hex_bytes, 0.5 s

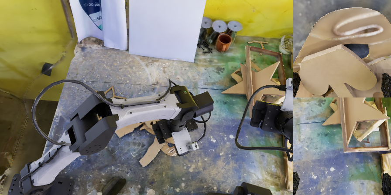R 340 590 272, 13 78 62, 98 1 -21, 93. L 93 810 292, 0 100 0, -93 0 -38, 93. Camera 834, 0 88 48, 100 0 0

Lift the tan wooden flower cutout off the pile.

8088017FF7FF80B7FF0057FB80B8128008008000BD
